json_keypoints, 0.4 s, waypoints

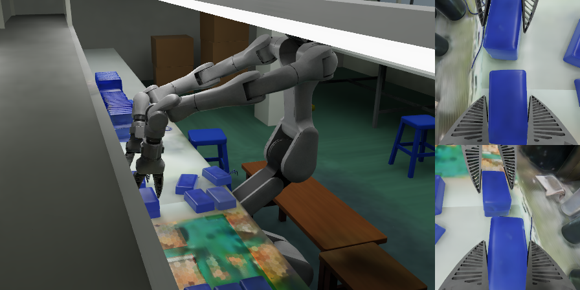R 663 -92 57, 21 56 -80, 98 -17 14, 85. L 658 80 62, 12 -21 -97, -99 1 -12, 84. Camera 941 1699 854, -31 -89 -34, -94 33 0
{"right": {"points": [638.1, -158.7, 153.7, 612.2, -82.7, 50.3, 714.7, -101.0, 64.5]}, "left": {"points": [643.8, 105.0, 178.5, 606.1, 80.1, 55.8, 709.7, 79.4, 68.4]}}

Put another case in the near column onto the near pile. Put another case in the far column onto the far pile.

{"right": {"points": [637.7, -158.4, 154.2, 606.3, -81.2, 50.0, 720.0, -101.8, 65.7]}, "left": {"points": [642.7, 105.5, 177.6, 598.7, 80.7, 54.1, 714.5, 79.8, 68.2]}}
